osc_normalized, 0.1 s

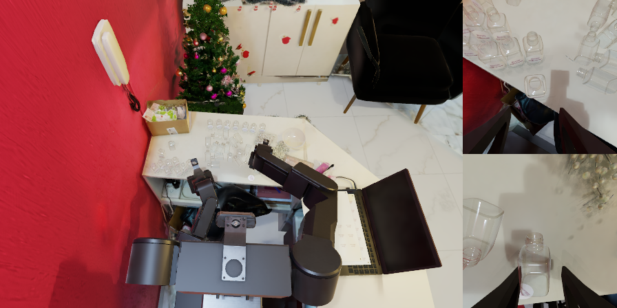R 488 -107 23, 3 0 -100, -23 -97 -1, 42. L 411 164 72, 59 29 -75, 44 -90 0, 50. Camera -93 6 1211, 48 1 -88, 4 -100 1

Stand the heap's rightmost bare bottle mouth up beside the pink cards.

[0.021, -0.004, -0.003, 0.017, 0.096, -0.003, 0.15, 0.002, -0.004, 0.001, 0.000, 0.000, 0.000, 0.00]
